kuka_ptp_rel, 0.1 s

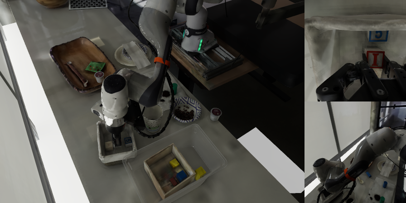R joints 31 59 -2 -67 -6 131 50, 683 372 38, 10 -4 -99, 29 96 -1, 30. Camera 805 874 871, -33 -56 -76, -86 51 0

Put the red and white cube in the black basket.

PTP_REL {A1 -0.16, A2 0.02, A3 0.19, A4 0.02, A5 -0.18, A6 0.01, A7 0.05}
GRIP(0.4)
